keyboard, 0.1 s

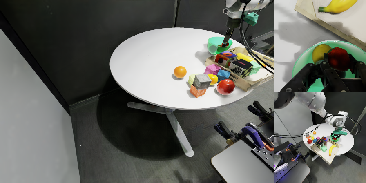R 547 455 836, 0 100 -2, -59 -1 -81, 42. Camera 529, -6 71 70, 100 8 0

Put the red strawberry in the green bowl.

> x40
